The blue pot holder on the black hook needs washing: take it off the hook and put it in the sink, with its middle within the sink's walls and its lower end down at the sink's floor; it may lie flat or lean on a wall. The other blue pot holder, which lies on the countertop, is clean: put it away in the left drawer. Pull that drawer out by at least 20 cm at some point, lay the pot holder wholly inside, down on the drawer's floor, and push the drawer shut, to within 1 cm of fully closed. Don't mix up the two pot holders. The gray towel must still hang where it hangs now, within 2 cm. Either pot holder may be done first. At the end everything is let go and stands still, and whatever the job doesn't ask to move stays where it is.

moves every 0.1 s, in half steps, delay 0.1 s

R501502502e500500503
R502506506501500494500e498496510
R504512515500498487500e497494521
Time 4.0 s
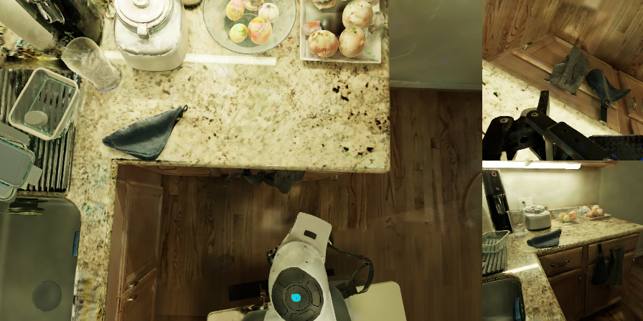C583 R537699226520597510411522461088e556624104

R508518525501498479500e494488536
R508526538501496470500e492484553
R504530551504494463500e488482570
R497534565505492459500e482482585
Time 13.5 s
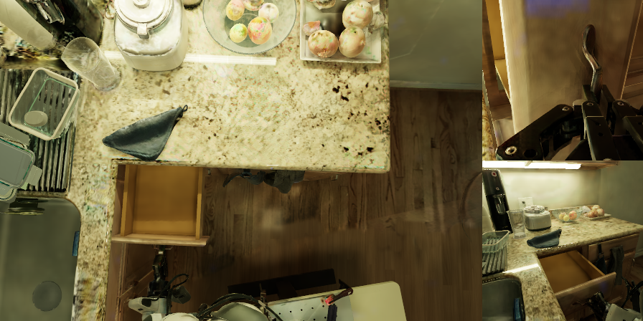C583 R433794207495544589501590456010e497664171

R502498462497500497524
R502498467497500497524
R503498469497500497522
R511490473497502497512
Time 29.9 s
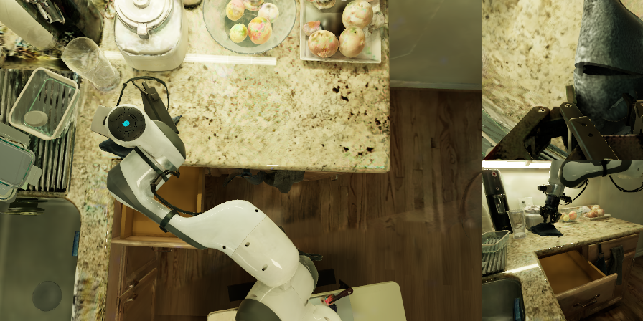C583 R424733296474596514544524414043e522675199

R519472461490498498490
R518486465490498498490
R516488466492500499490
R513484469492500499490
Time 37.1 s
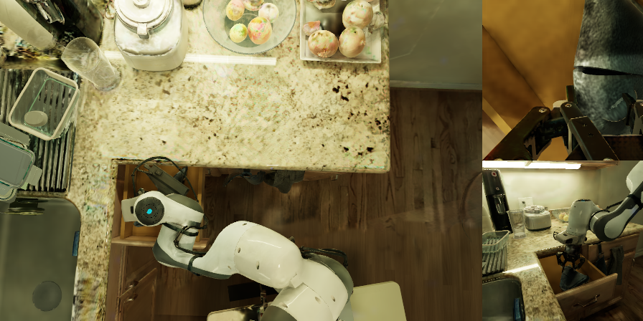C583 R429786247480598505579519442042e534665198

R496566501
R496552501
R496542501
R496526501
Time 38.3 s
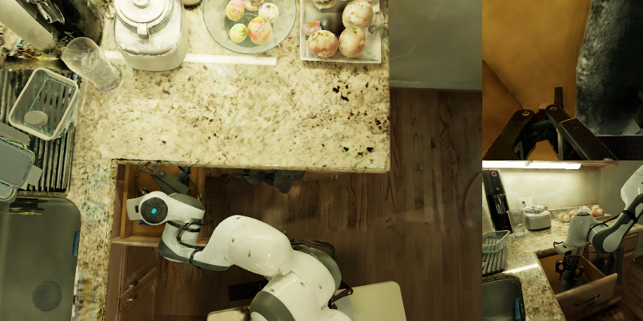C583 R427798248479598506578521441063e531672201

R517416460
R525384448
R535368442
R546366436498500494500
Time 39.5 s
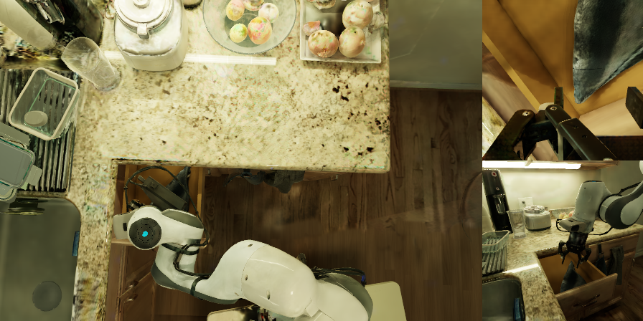C583 R428768238476597509578524442063e539651191

R526492478495500494500
R522490482496500495500
R517490489
R511494494
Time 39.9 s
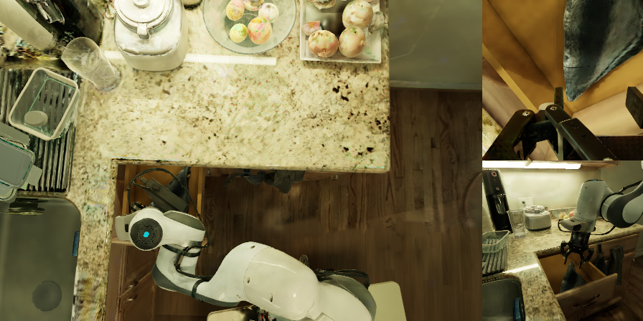C583 R431767236478597507577521440063e540650190

R504498499
hold
R497502503
R497502503
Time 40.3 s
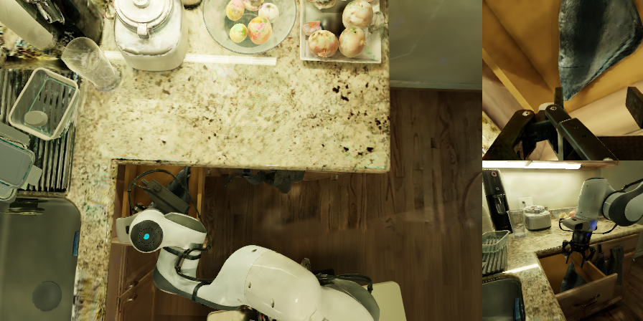C583 R432767235479598507578521441063e541648189

R497502503
R497502503
R496502501
R496502501
R496502501
R496502501
R500502490504500499494
R505502478510500497494
R517500452521502493481
R529496432534504490485
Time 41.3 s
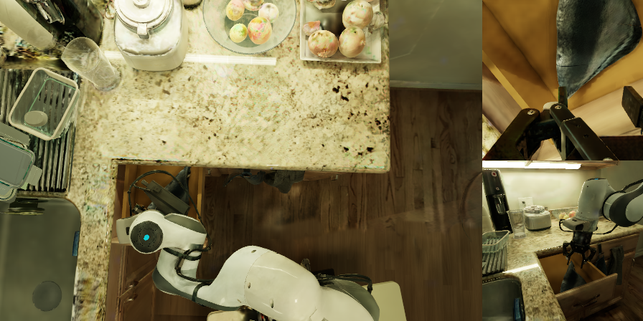C583 R432767233480598507579520441056e540648188

R533492436536504491488
R542484432541504490481
R547478431544506490483
R548478435542506491483
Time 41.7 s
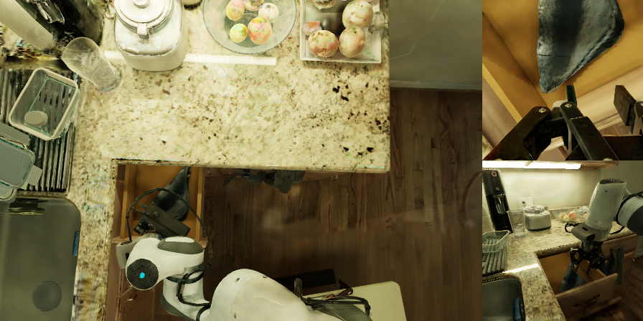C583 R435769223485597520580523444039e536641179

R548478429542504491473
R548478427543504493483
R546480433542504494484
R549492437546506490483
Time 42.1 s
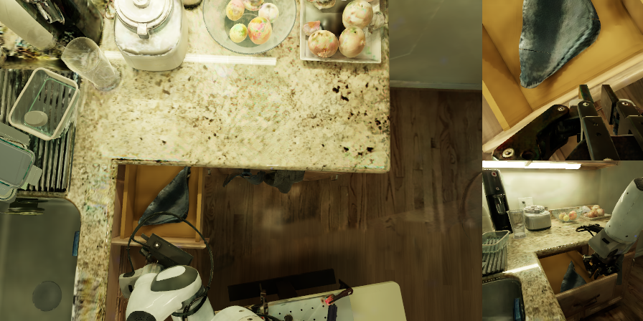C583 R441768211491593537580528448013e532634167

R551502442551506489491
R547524453555504488493
R542544466556504490500
R534560475555502491500
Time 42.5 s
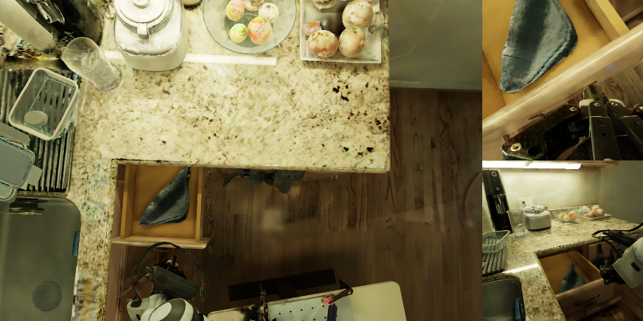C583 R449770201500582558582533453000e528631159

R526576478550502492500
R517594489542502494500
R510606497534500498500
R500608518521500501500
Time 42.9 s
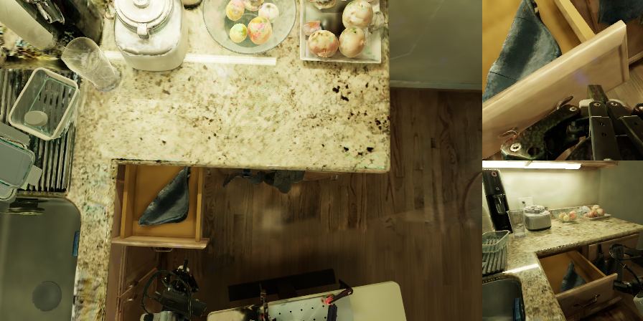C583 R457778198508563577584537461000e518638162

R491606536511500504500
R485582554505500506500
R481558565504498507500
R478534577505498509500
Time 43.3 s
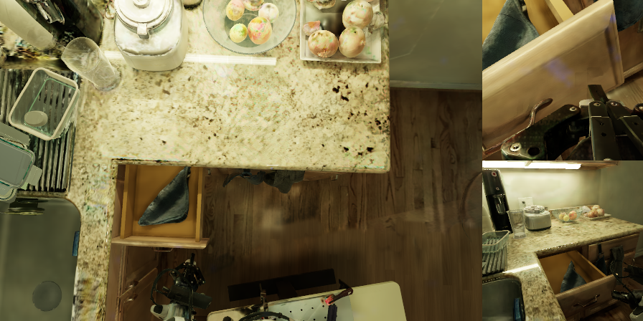C583 R460791202510559580585537463000e509648169

R476520587502498509500
R478516570502496509500
R479514585501496507500
R479514595499494506500
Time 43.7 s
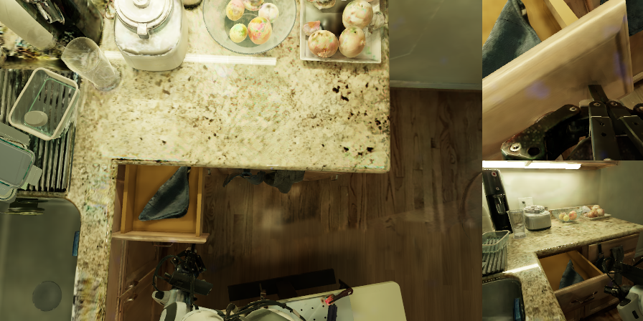C583 R460793212510557581584539462000e510651173

R478514606499494506500
R479514585499494506500
R479514587499494506500
R478514590499494506500
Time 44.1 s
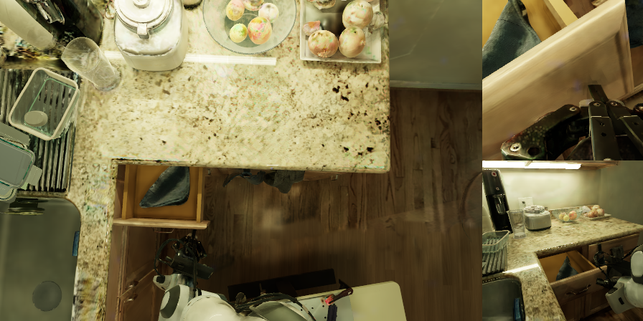C583 R461793225510557582584539462000e513652177

R479514600498494504500
R478514580498494504500
R479514587499494506500
R478514593499494506500
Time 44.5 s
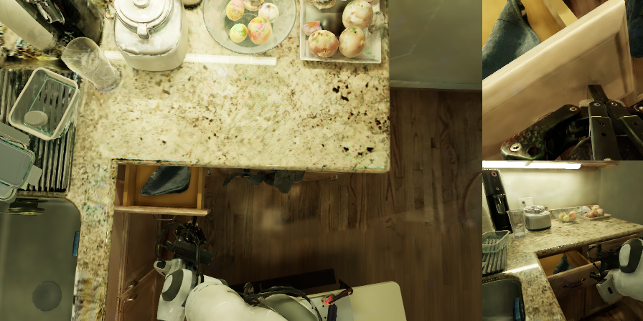C583 R461793235511557581584539462000e515653180

R479514603499492506500
R479514585499492506500
R480516592501492504500
R479516595501494504500
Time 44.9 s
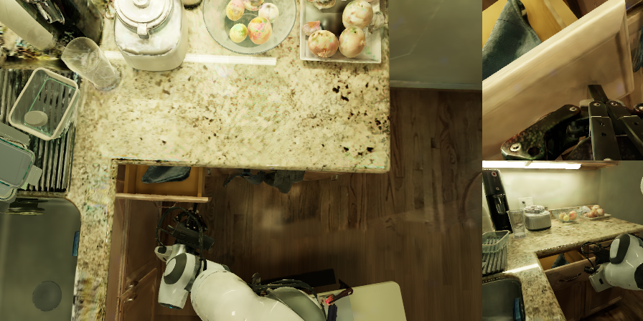C583 R461793246510557581583540462000e517655183

R480516605500494503500
R479516585498492504500
R480516592499492506500
R479516597501492504500
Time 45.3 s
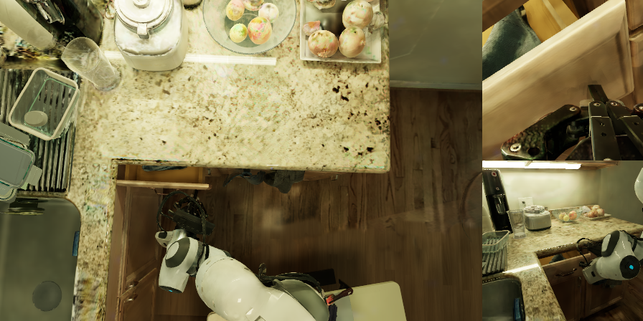C583 R461793258511558581583539461000e519657187

R480516592501492504500
R478516593501492504500
R480516592501492504500
R479516587501492504500
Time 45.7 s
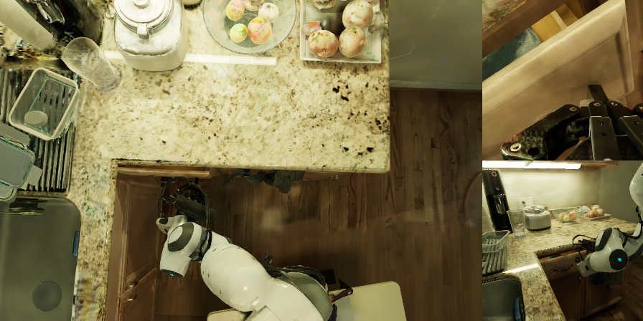C583 R462793270511558581583539461000e521661190

R479516582501492504500
R478516567501492504500
R478516555501492504500
R482518525500494500500
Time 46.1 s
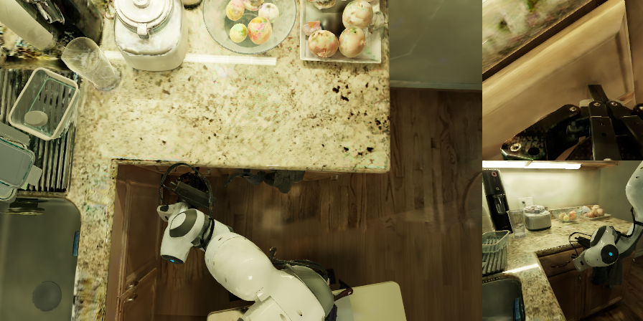C583 R462793278511558581583540461000e522663193

R484518500497498497500
R493520467495506488514
R502520436492514481509
R499516436494514484507
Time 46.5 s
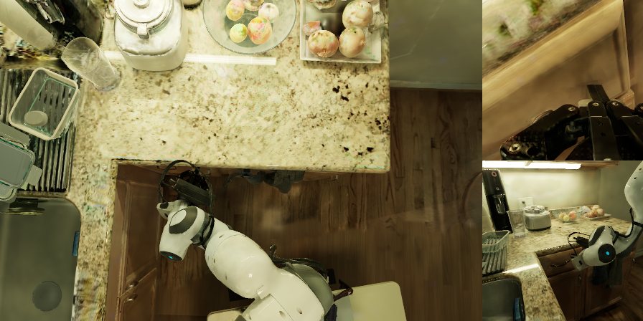C583 R463794277516559579583535457011e521664193

R507524424493516479507
R525530420492520475510
R526528434492518478507
R535542445492518478514
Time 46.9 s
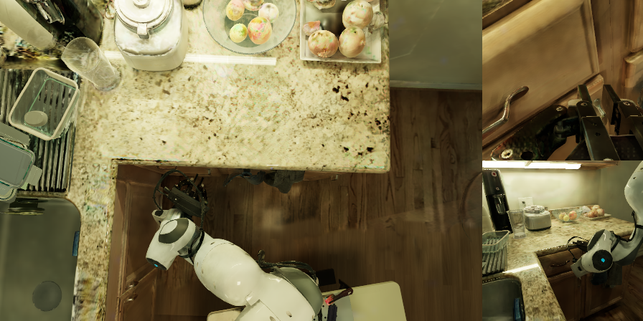C583 R466796267531560574582523448019e517665191

R544554456492518478514
R549560465492520478515
R542562473493518479522
R530556483496516483513
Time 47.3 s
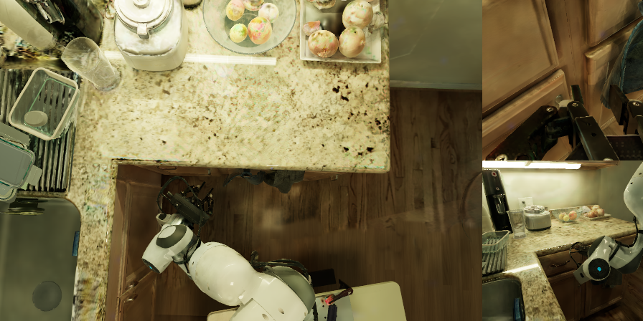C583 R473801261543559569579513440033e515668191

R520550489496512485512
R513544494498510488500
R510536497500508490500
R506530498501506492500
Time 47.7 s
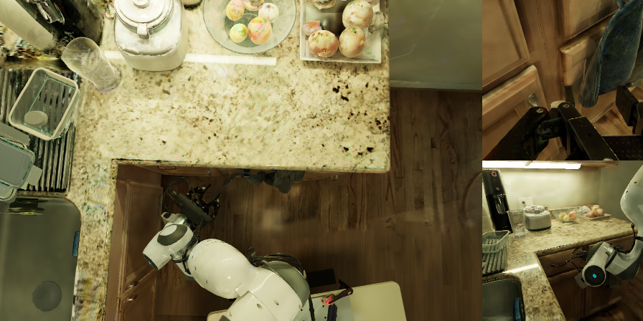C583 R478807258551557564575505435046e513673193

R504528499501506492500
R503526500502506493500
R503524500502504493500
R503524500502504493500
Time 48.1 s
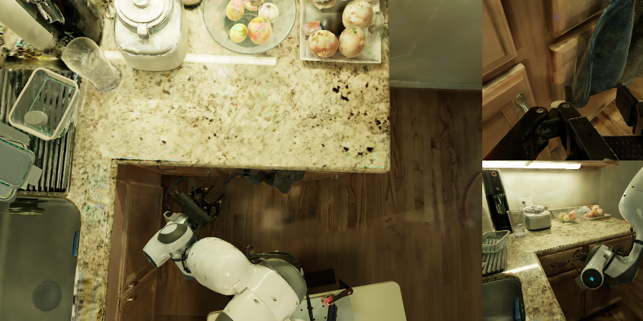C583 R481809257556556561573501432046e512676193

R500522500502504496500
R497518503
R493514504
R493510504
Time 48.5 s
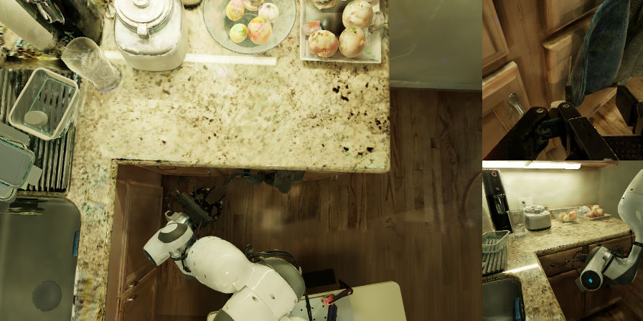C583 R482811256557556560572500431046e512678194

R493510504
R493510504
R494508502
R497504503
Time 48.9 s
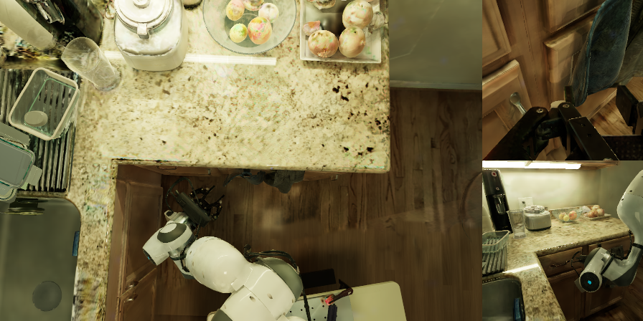C583 R481812257558555560572500431046e510679193

hold
hold
hold
hold
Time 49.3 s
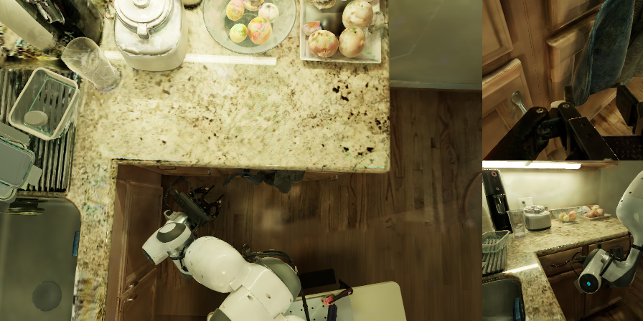C583 R481812257558555560572500431046e510680193

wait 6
R507504502
R512508508
R525524524
R536538538
R542554551498498501493
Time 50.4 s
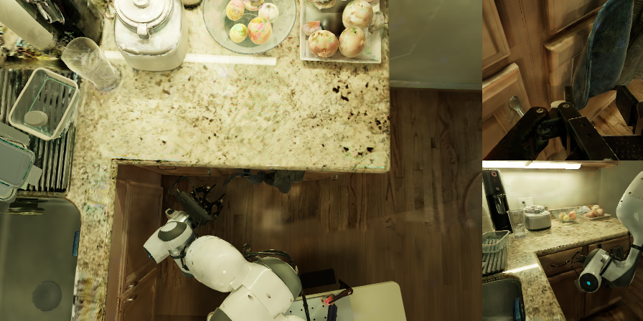C583 R483813259559554560571500430046e510681194

R541566559497496503493
R534566560498494504491
R524560555498492504500
R513548544498492504500
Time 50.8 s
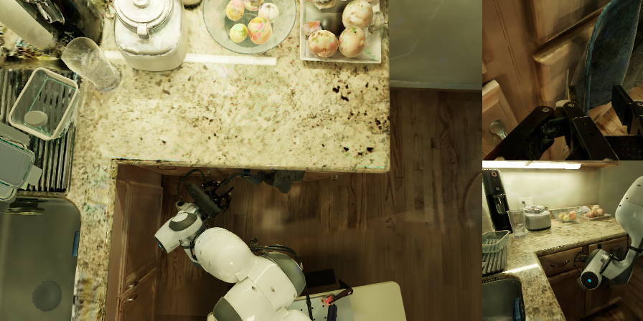C583 R492819265561553559570499428036e512684196

R500538534500492503500
R492526525500492503465
R484520518498492501465
R484518516497490503468
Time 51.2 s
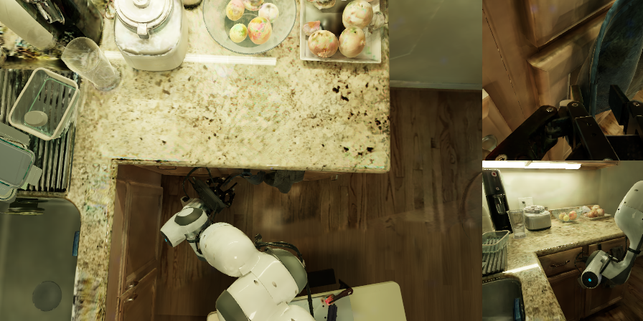C583 R495822268561553559569500428027e514688198

R486516514497490503478
R486516514497490503487
R486516514498490501491
R490516510498492501491
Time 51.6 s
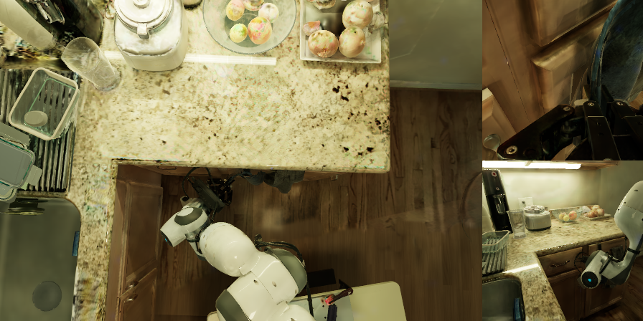C583 R494822269560553560570500429009e514688198

R492516506497496503491
R493516501
R492516499
R490516498
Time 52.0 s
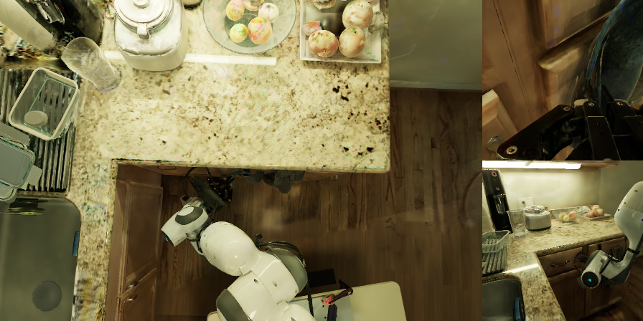C583 R494822270559553561571500430009e514688198

R490516498
R491510495
R491502495
R490486490
R490470488
R489460465
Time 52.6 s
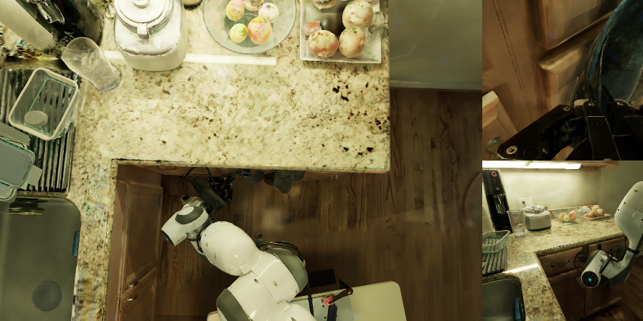C583 R494822271559553561572500430009e514688198

R490450441
R494430417
R499410405
R505374408
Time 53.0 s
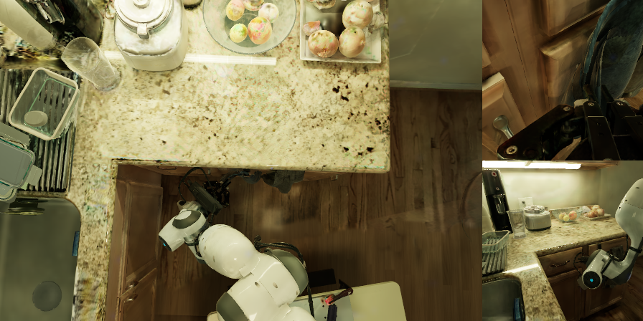C583 R489820264556557561574500433009e514683197

R510344411505506496491
R521362434506506495491
R528376446508508494491
R536396455506508492491
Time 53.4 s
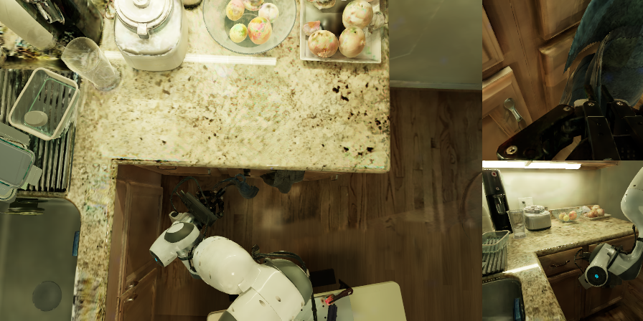C583 R485808257554558561575500433009e515673193

R539420463505508493491
R539438468505508493491
R537450472505508493491
R537456475505510493491
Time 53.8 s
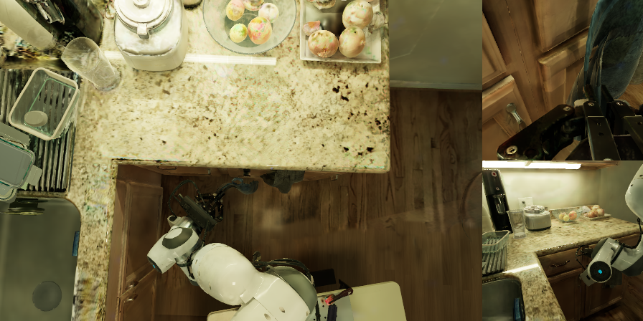C583 R485802254554557562575501434009e516666191

R532458476505510493491
R531458477505510493491
R524462482505506496491
R517470486503504497491
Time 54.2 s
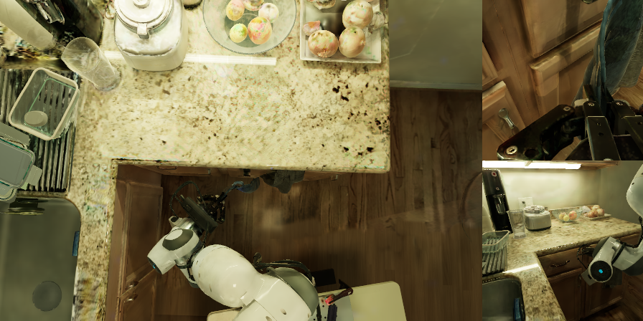C583 R488800253557556560573500432009e516665190

R511482491
R506494498
hold
R498508501
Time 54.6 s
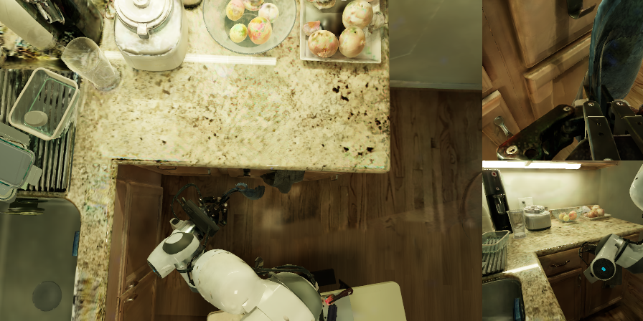C583 R490796251558555560572500431009e517662189

R497508503
R495508504
R494508502
R494508502
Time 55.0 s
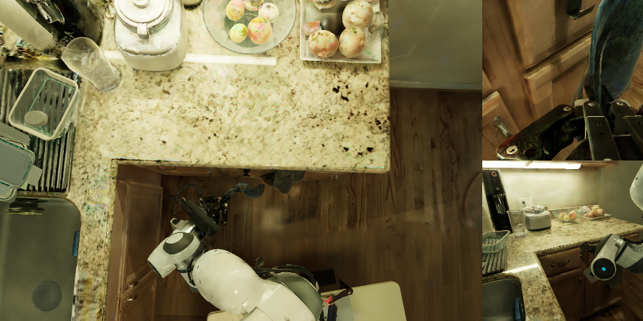C583 R490796251558555560572500431009e517662189

R494508502
R494508502
R495508504
R495506504
R495504504
R495502504
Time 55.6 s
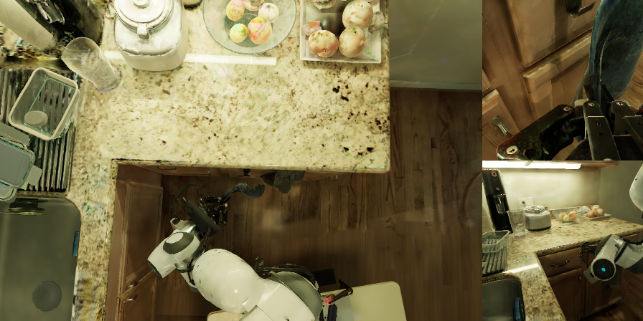C583 R490796251558555560572500431009e517662189

R497500503
hold
hold
hold
